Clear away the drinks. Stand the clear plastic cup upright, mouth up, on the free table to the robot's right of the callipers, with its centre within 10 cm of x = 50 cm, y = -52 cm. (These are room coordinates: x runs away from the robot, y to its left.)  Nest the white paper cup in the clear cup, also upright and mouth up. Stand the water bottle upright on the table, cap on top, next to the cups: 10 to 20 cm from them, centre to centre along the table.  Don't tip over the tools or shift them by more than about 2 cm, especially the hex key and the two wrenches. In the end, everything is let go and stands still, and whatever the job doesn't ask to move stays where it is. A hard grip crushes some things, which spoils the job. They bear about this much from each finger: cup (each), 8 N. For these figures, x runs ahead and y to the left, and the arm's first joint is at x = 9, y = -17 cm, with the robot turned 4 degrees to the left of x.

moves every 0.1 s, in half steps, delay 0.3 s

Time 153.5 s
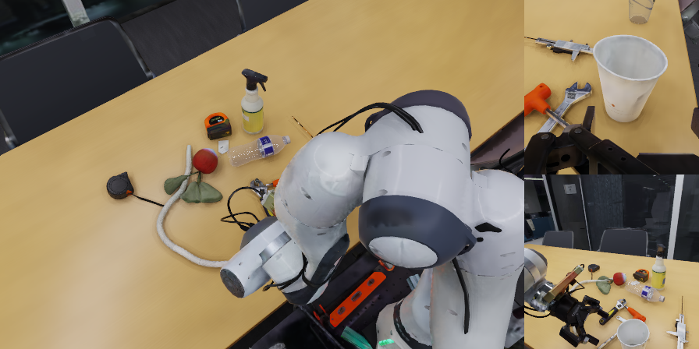C558 R534737368560545567575499434089e541597311

R497500506
R500502502
hold
hold
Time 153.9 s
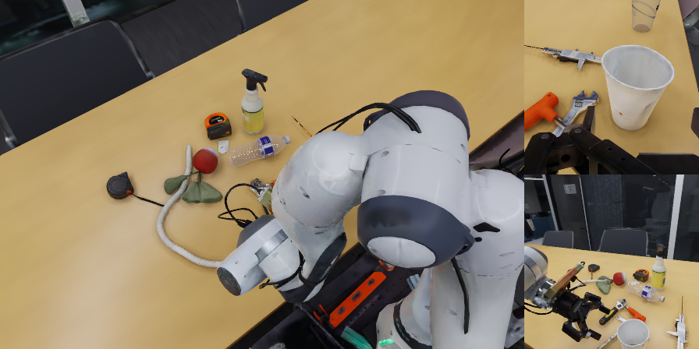C558 R533735370560542568575500434089e541597311

hold
hold
hold
R513514509
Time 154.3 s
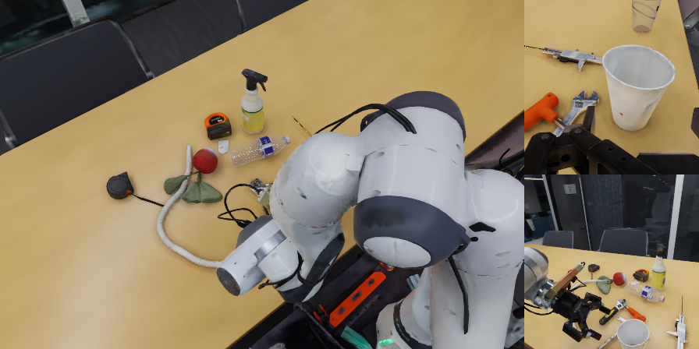C558 R533736370560542568575500434089e540598311

R522532521
R537550532
R544566535
R548568536495502503500
R548564538493504503500
R545556539493504503500
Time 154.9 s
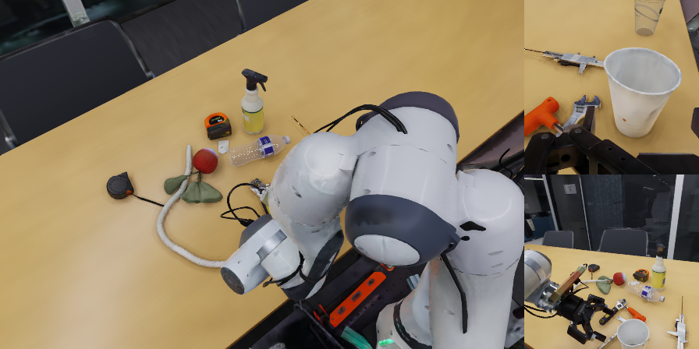C558 R535738374560540569575501434089e538600312

R543550541493502503500
R537544538495502505500
R534540533495502505500
R522532521495502505492
